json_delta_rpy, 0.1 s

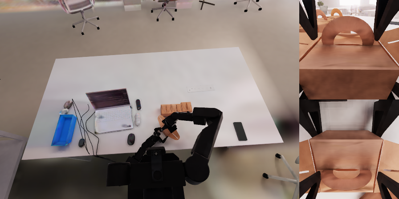R 345 -143 100, -2 3 -100, 85 53 0, 82. L 321 -112 42, 55 -83 -10, -84 -55 0, 94. Camera 11 21 1311, 45 -1 -89, -6 -100 -2

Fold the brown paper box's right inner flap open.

{"right": {"position": {"x": 0.4, "y": -0.1, "z": -0.2}, "grip": 0.76}, "left": {"grip": 0.89}}
